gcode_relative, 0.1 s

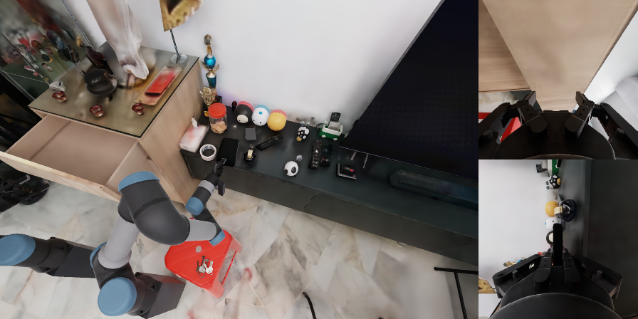R 665 -402 206, 98 -10 -15, -15 2 -99, 15. L 255 266 346, 82 -57 7, -9 0 100, 85. Camera 174 -657 1122, 50 17 -85, 32 -95 0

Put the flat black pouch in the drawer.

T1 G91 G1 X-12.6 Y2.5 Z14.3 A-0.8 B0.9 C2.4 S0.0
